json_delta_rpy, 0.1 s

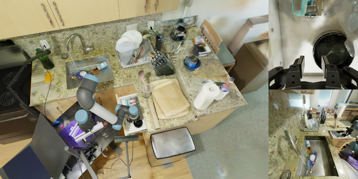R 315 -342 -41, 0 0 -100, 81 -58 0, 30. Camera -133 -725 1592, 39 32 -86, 64 -77 0

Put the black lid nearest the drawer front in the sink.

{"arm": {"position": {"x": 0.2, "y": -0.5, "z": -0.1}}}
